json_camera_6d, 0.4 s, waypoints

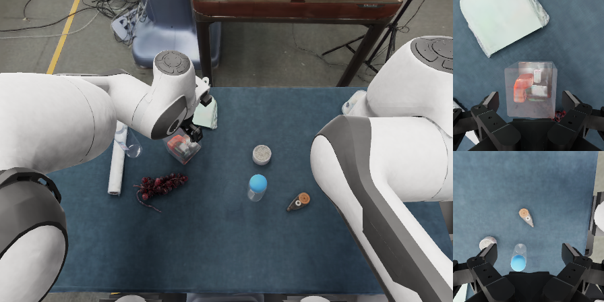R 231 38 579, 1 43 90, 0 90 -43, 85. L -136 -64 839, -10 33 94, 76 63 -15, 85. Camera 865, -1 -41 -91
{"right": {"position": [0.231, 0.038, 0.579], "rotation": [1.000, -0.007, -0.007, 0.003, 0.903, -0.429], "gripper": 0.085}, "left": {"position": [-0.136, -0.064, 0.839], "rotation": [0.640, -0.701, 0.315, 0.763, 0.630, -0.146], "gripper": 0.085}}

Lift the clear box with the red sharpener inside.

{"right": {"position": [0.231, 0.038, 0.579], "rotation": [1.000, -0.007, -0.007, 0.003, 0.903, -0.429], "gripper": 0.085}, "left": {"position": [-0.140, -0.051, 0.869], "rotation": [0.639, -0.703, 0.313, 0.763, 0.630, -0.144], "gripper": 0.085}}
